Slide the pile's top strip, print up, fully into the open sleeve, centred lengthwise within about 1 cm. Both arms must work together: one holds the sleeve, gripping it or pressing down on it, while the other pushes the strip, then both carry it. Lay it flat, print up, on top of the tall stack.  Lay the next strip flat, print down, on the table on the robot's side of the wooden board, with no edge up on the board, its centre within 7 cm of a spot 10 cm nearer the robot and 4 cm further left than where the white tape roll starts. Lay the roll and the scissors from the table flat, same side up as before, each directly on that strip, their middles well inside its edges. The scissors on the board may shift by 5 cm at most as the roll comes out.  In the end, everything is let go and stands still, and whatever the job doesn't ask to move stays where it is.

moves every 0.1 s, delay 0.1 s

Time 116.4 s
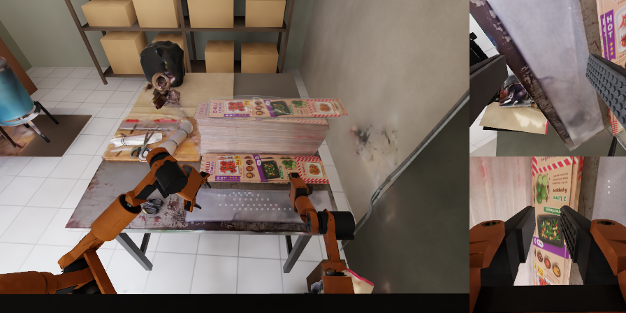C548 R555676380509557582502582443025e560648237 L473675356518595526539469587070e412638289 E500547

Re524508506 L494504488494496503500e499496505
Re528510507 L493504489495497503500
R503500500 L496503493497498502500
L496503493496498502500
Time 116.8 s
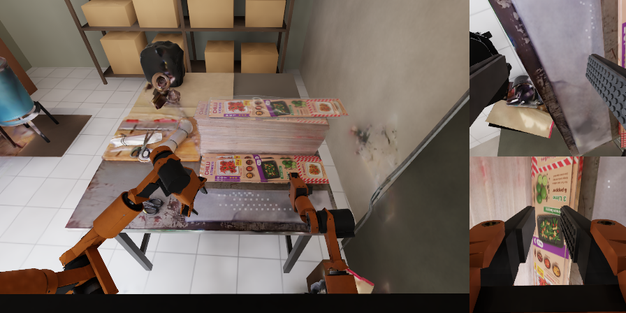C548 R555676380509557582502582443025e565650239 L470677352513597520535476591070e413637290 E500547

Re520506506 L495504490495497502500
Re523506507 L494504490495497502500
L494504491496497503500e498497504
L495503491496497503500e497496505
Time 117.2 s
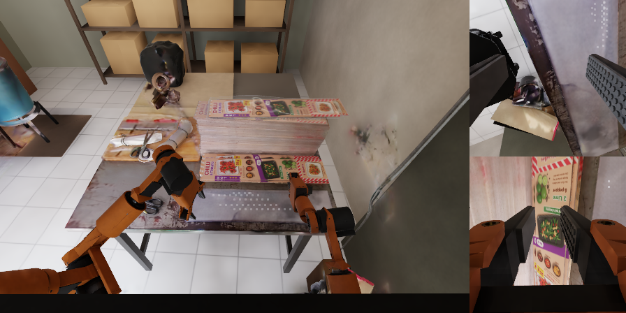C548 R555676380509557582502582443025e569651240 L468679348509599514531484594070e414637290 E500547

L496502492496498502500
Re517504506 L497502495497498501500
Re517504506 L497502495498498501500
L497502494498498502500
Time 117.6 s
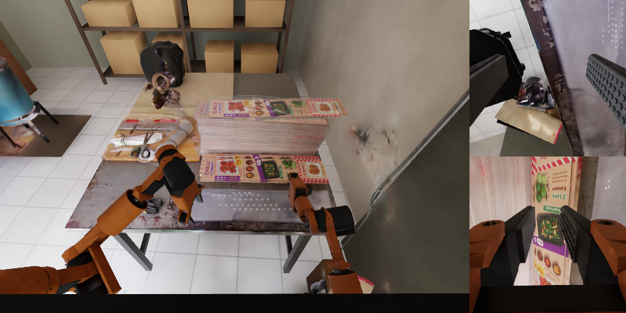C548 R555676380509557582502582443025e571651241 L466680345506599510529489595070e413636292 E500547

L497502495497498502500e496497504
L497502496497499501500e494496505
L497501496498499501500
Re512502505 L498501496
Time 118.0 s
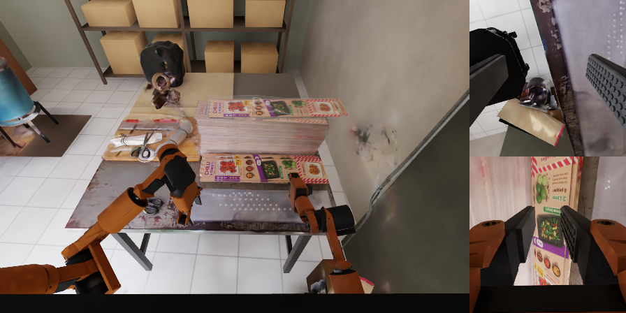C548 R555676379509557582502582443025e573652242 L465681343504600506527493596070e413635292 E500547

Re512502505 L498502496498499501500
L497502496
L497501496498499501500
L498501496498498501500e496496505
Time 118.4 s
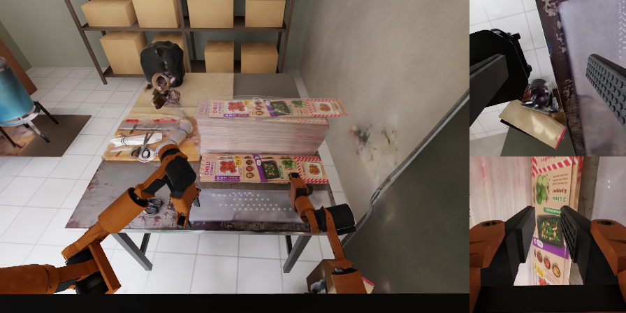C548 R555676379509557582502582443025e575652243 L464681342502600504526496596070e413635293 E500547

L498501496498498501500e495496505
L497501497
Re508501503 L498502496498499501500
Re508501503 L498502496498499502500
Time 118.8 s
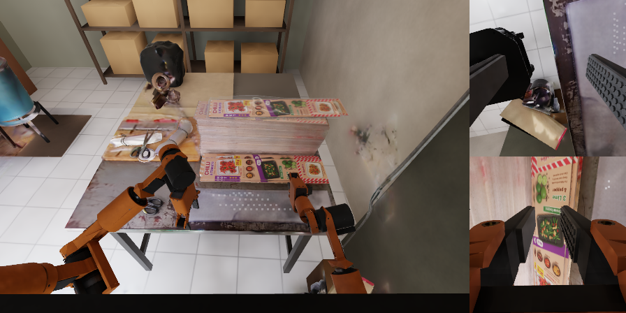C548 R554676379509557582501582443025e575652243 L463682340501600501523499597070e412634293 E500547

L499501497
hold
hold
hold
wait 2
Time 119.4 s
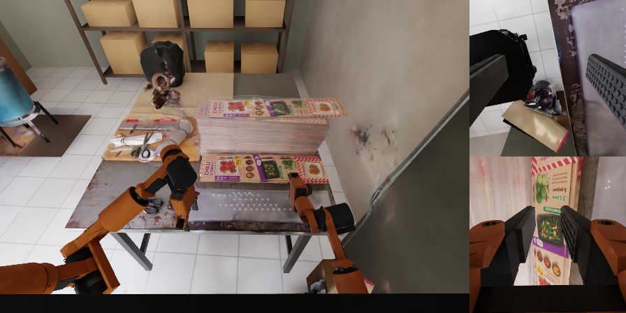C548 R555676379509557582502582443025e576652244 L463683339500600500523500597070e412634293 E500547

B501505499
B502510499
B504515499
B505518499
B506519498
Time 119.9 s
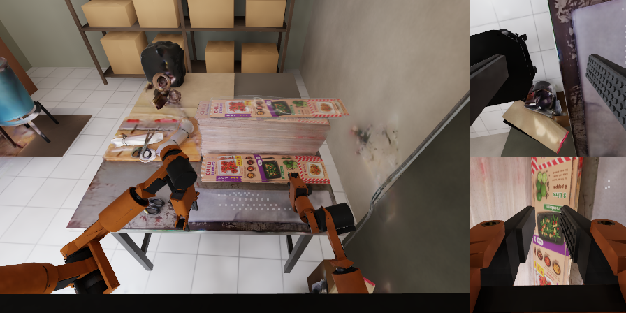C547 R552676379509557582501582443025e574652244 L460682339500600500523500597070e410634294 E500547

B507519498
B507519498
B507519498
B507519498
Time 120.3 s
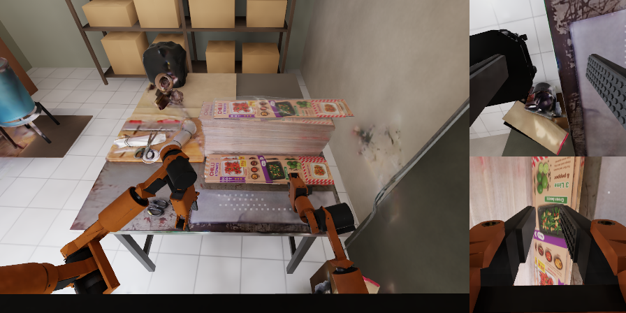C548 R556675380510557582501582443025e577652244 L464682341500600500524500597070e413634296 E500547

B507519498
B507519498
B507520498
B507520498
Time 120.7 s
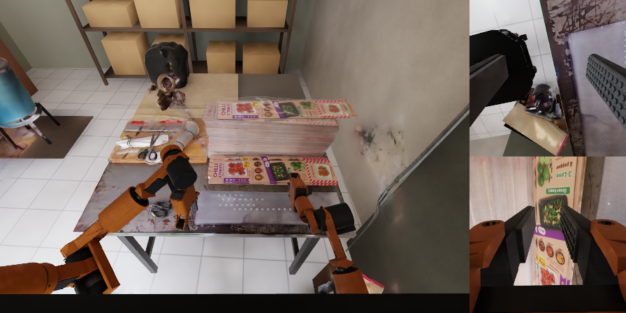C547 R553675381510557582501582443025e574651245 L461681342500600500524500597070e410633296 E500547

B507520498
B507519498
B507519498
B507519498
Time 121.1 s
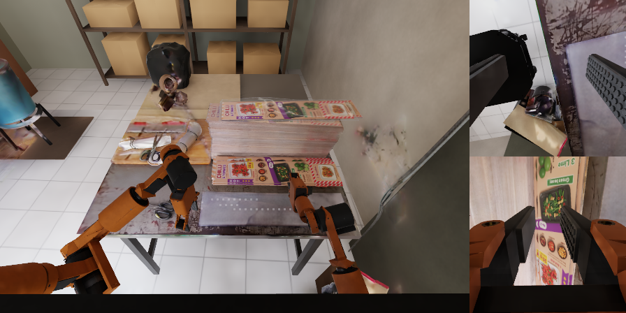C546 R551676381510557581501582443025e571653245 L459683342500600500525500597070e408635297 E500547

B507519498
B507519498
B507519498
B507519498
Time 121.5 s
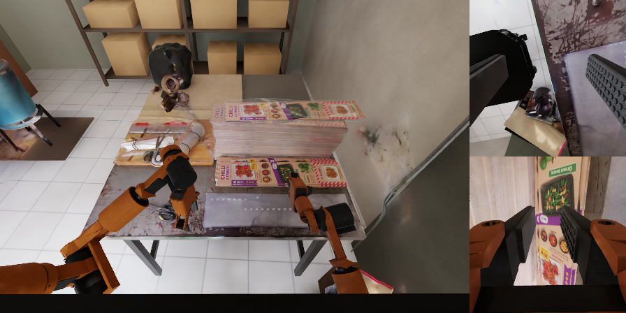C547 R552675384509557582502582443025e575651248 L461681344500600500523500597070e410633298 E500547

B507520498
B507520498
B507520498
B507519498
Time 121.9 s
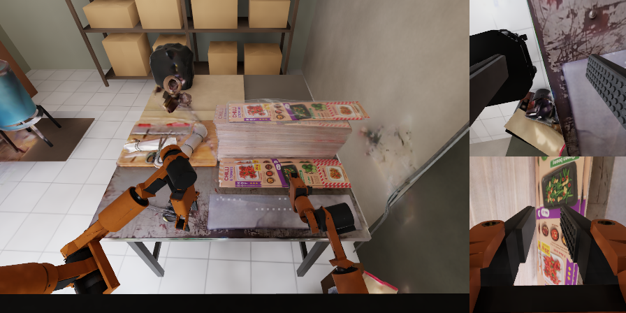C547 R554677380510557582501582443025e575653244 L462683341500600500524500597070e411635296 E500547

B507519498
B507519498
B507519498
B507519498
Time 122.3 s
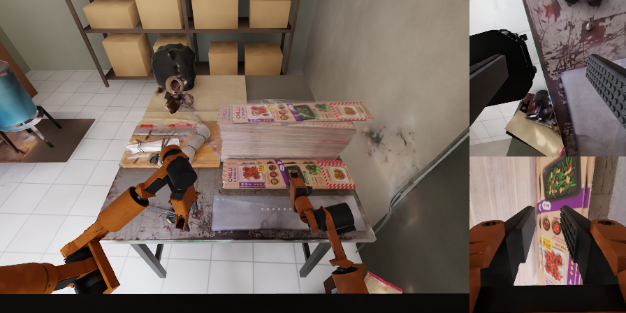C548 R554679384508557582502582443025e577655248 L462685343500600500522500598070e412637296 E500547

B507519497
B507519497
B507520498
B507520498
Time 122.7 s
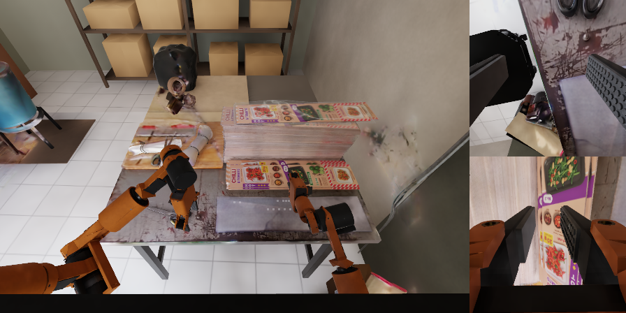C548 R548677378510557582501582443025e569653242 L456683339500600500524500597070e405635293 E500547

B507520498
B507519498
B507519498
B507519498
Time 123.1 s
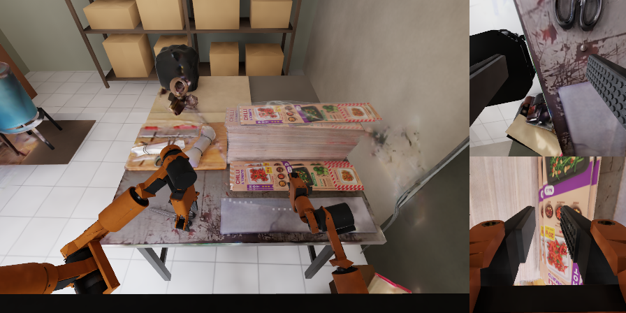C548 R553675380508557582502582443025e577651245 L462681339500600500522500597070e412633293 E500547

B507519498
B507519498
B507520498
B507520498
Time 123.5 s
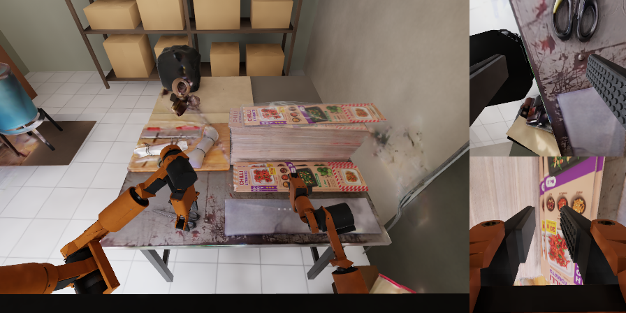C547 R555675387508557582502582443025e577651251 L463682346500600500523500597070e413633300 E500547

B507520498
B507519498
B507519497
B507519498
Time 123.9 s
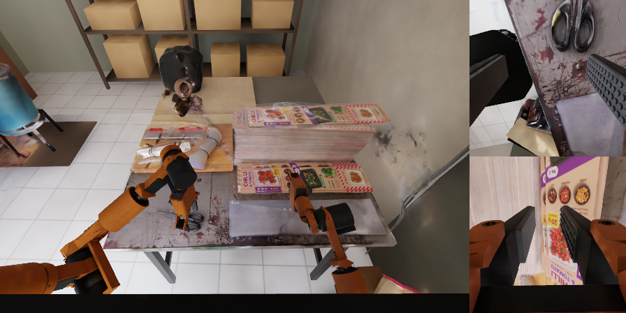C548 R552674378509557582502582443025e574650242 L461681338500600500523500597070e410632292 E500547

B507519498
B507519498
B507519498
B507519498
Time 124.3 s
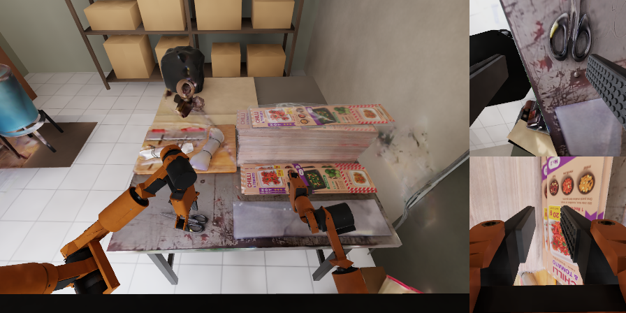C548 R553674380510557582501582443025e574651244 L461681341500600500524500597070e410633296 E500547

B507520498
B507520498
B507520498
B507520498
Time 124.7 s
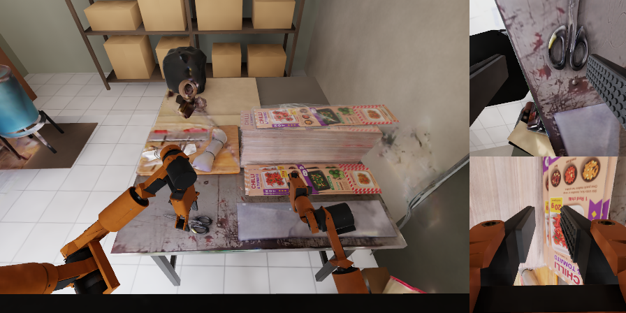C548 R553675381509557582501582443025e575652245 L461682341500600500523500597070e411634295 E500547

B507519497
B507519498
B507519498
B507519498
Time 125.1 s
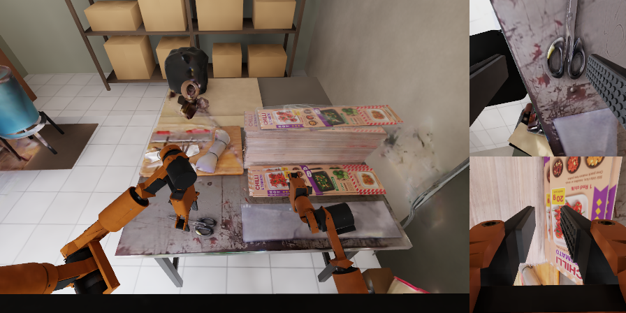C547 R558674381509557582502582443025e580650245 L467680341500600500523500597070e416632296 E500547

B507519498
B507519497
B507519498
B507520498
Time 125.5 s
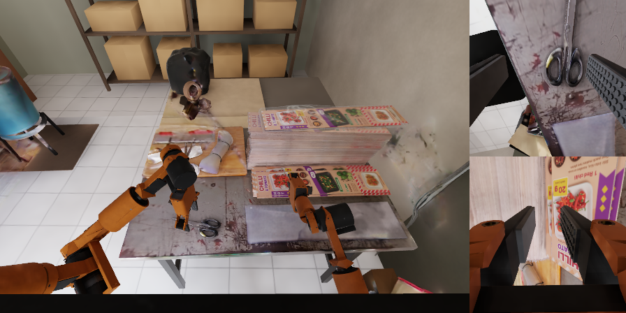C547 R551674376509557582501582443025e573650240 L459680336500600500524500597070e408632291 E500547

B507520498
B507520498
B507520498
B507519498
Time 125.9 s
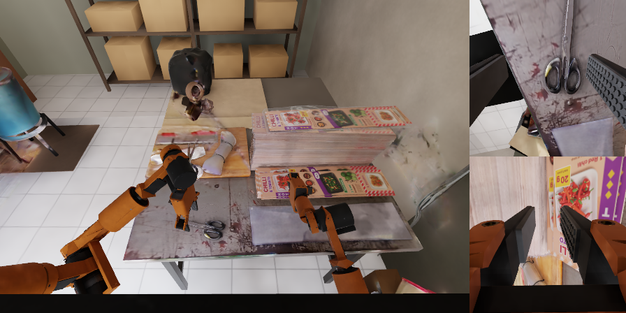C548 R553674379509557582502582443025e576650243 L462680338500600500523500597070e411632293 E500547

B507519498
B507519498
B507519498
B507519497
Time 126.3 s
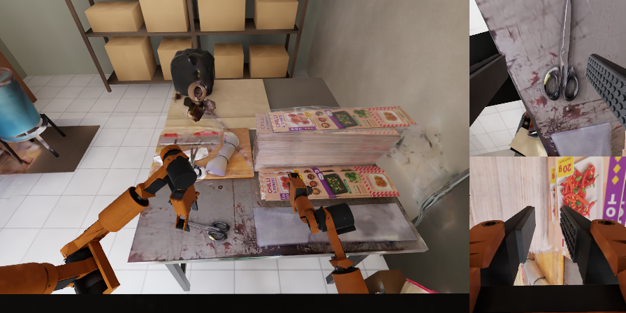C546 R552673383509557582502582443025e575649247 L461679343500600500523500597070e410631297 E500547

B507519497
B506515498
B504510499
B502506500
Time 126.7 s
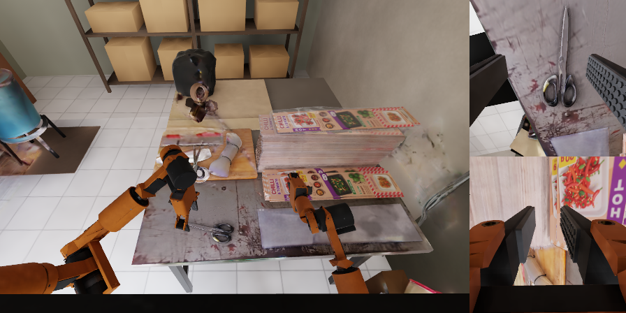C548 R549677381508557582502582443025e573653245 L458683340500600500523500597070e408635294 E500547

hold
hold
hold
hold
R513505496501499500481
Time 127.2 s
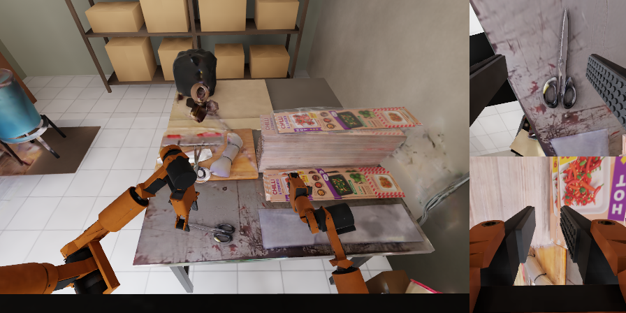C548 R556675380509557582502582443025e581652243 L465682339500600500523500597070e415633293 E500547

R527509493502499501481
R535512491503499501488
R522508494502499500505
R522509494501499500506
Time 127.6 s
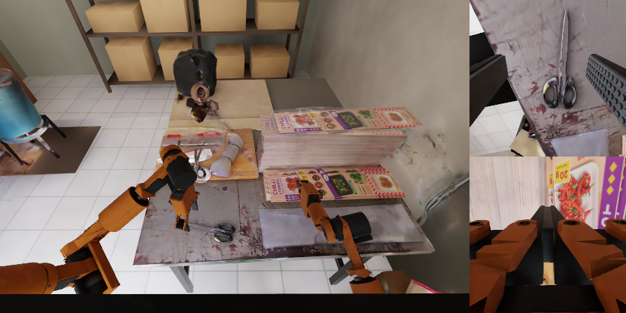C548 R568679377507555583502583445000e592653238 L465682339500600500523500597070e415633293 E500547

R528509493502498501506
R535510491503498501506
R522508494501499500505
R522508494501499500505e517498487
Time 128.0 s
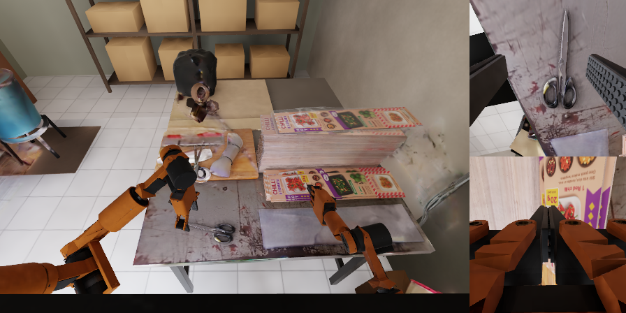C548 R579683374505553585502585447000e604653232 L465682339500600500523500597070e415633293 E500547

R528509493503498501505e526496482
R535511491503499501505
R523508494501499500505
R522508494501499500505
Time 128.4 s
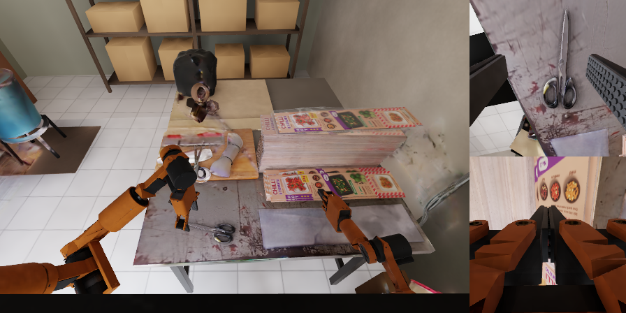C548 R590686371502550587502587450000e614651226 L465682339500600500523500597070e415633293 E500547

R529509492502499501505
R534511491503498501505
R522507494502499500505
R522508494501499500505
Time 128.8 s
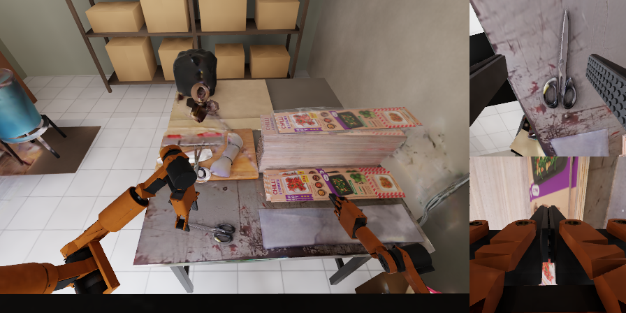C548 R601690369500547588502588453000e626647222 L465682339500600500523500597070e415633293 E500547

R527510494502498501505
R533510494502498500505
R524513498501499500505
R520515502501500500505e510495503
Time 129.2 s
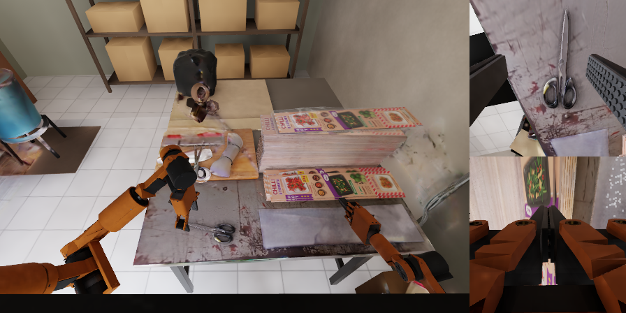C548 R612695367497545589502589455000e635643220 L465682339500600500523500597070e415633293 E500547

R510511507501500500505
R504508510500500500505
R500503512500500500505
R497500513500500500505
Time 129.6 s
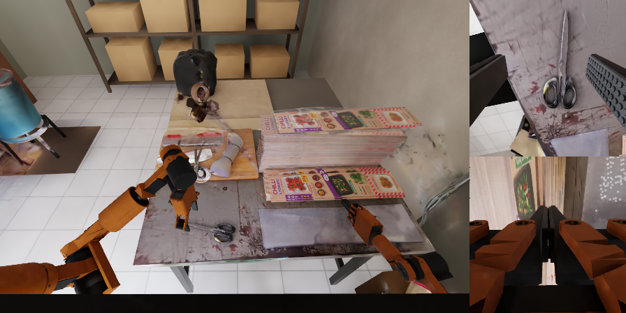C548 R614698371497544590502590456000e637643223 L465682339500600500523500597070e415633293 E500547

R496499514500500500505
R495499513500500500505
R496497511500500500505
R497496509500500500505
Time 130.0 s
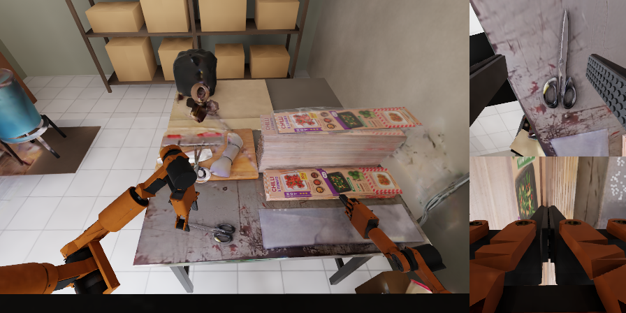C548 R612697376497544590502590456000e636644228 L465682339500600500523500597070e415633293 E500547

R498497506500500500505
R498499505500500500505
R498500505500500500505
R498499506500500500505
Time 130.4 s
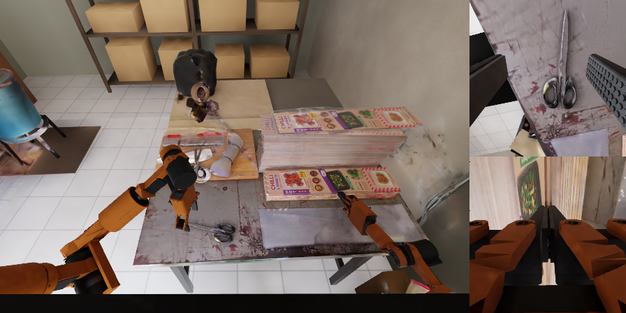C548 R611697378497544590502590456000e636645230 L465682339500600500523500597070e415633293 E500547

R499499503500500500505
R499500503500500500505
R499500504500500500505
R499499505500500500505
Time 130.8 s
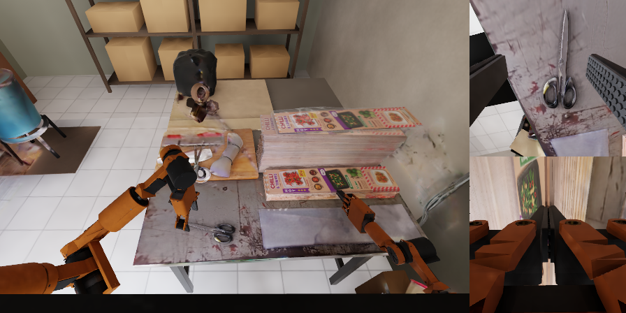C548 R611697380497544590502590456000e635645232 L465682339500600500523500597070e415633293 E500547

R499499504500500500505
R499500502500500500505
R499500501500500500505
R500500500500500500505
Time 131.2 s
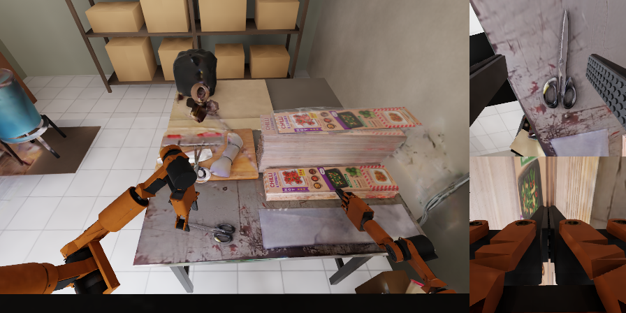C548 R611697381497544590502590456000e635645233 L465682339500600500523500597070e415633293 E500547

R500500500500500500505
R500500500500500500505
R496492491500500500526
R492485482500500500526
R480481484500500500519
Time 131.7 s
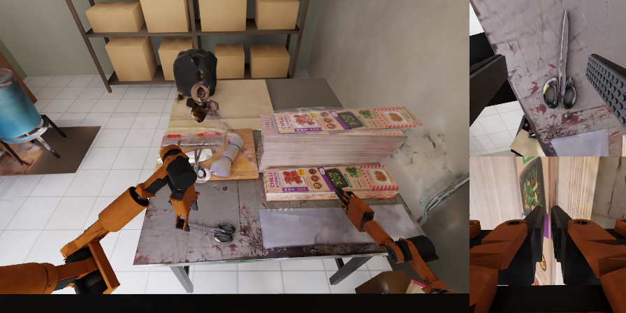C548 R609694378497544590502590456022e632646231 L465682339500600500523500597070e415633293 E500547

R470478491
R465481499498501499500
R467486504497501499500
R467487506498501500500
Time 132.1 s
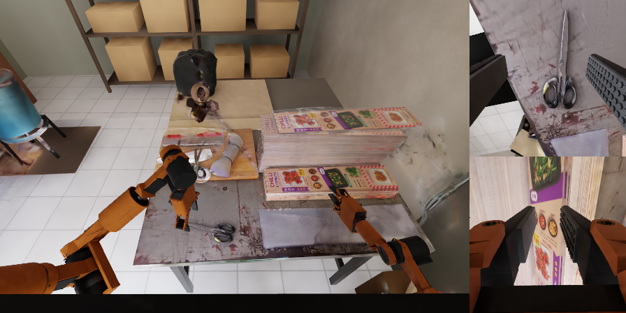C548 R595687376498547588502588453025e622649228 L465682339500600500523500597070e415633293 E500547

R481492504e473507505
R479493506498501500500e469506508
R471492508497502499500
R465490510497502499500
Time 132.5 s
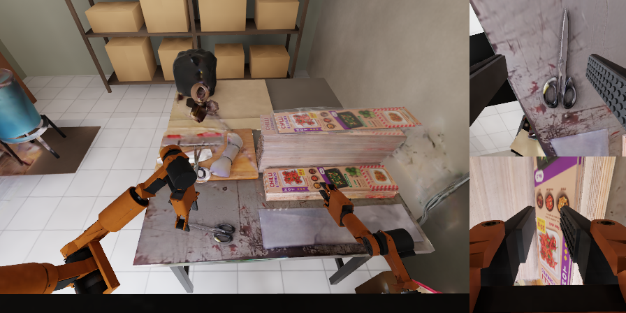C548 R585684378500549587503587451025e610652232 L465682339500600500523500597070e415633293 E500547

R478493507
R478492508499501500500
R473492509498502499500
R467490510497501499500
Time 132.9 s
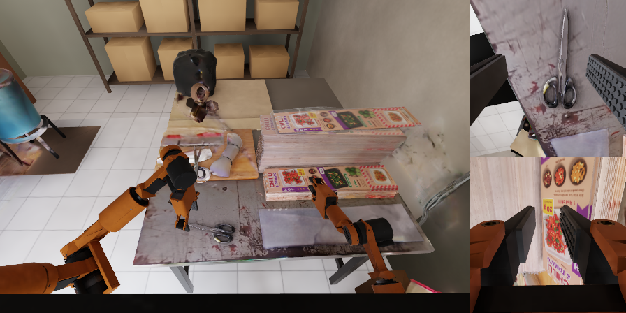C548 R575680382503552585503585448025e597653238 L465682339500600500523500597070e415633293 E500547

R477492507
R482494506499501500500
R483495505498502500500e475497508
R483494505
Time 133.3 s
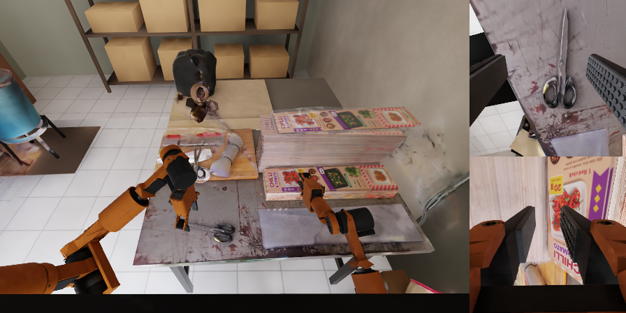C548 R566678384505555584503584445025e587652243 L465682339500600500523500597070e415633293 E500547

R487495504499500499500
R489497503
R491497503499501500500
R493498502
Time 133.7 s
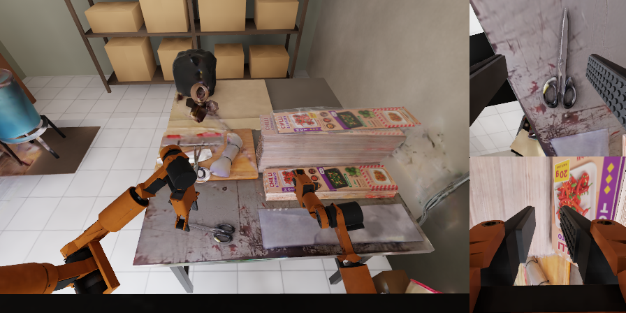C548 R561676386506556583503583444025e581651246 L465682339500600500523500597070e415633293 E500547

R494498502
R495498502
R495498502
R495498501
